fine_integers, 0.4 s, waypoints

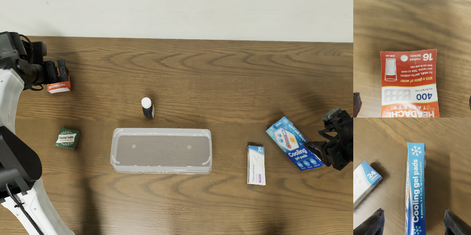R 327 -371 154, 45 36 -81, 62 -79 -1, 53. L 552 438 75, 48 8 -87, 21 -98 3, 94. Camera 160 4 765, 34 1 -94, 3 -100 0
32727,-37142,15440,-26575,-9089,-8446,5337,55203,43846,7542,-29972,-3247,-7877,9418

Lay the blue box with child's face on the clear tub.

32575,-37279,15550,-26744,-9160,-8391,5402,54994,44269,7445,-29728,-3261,-7694,9500
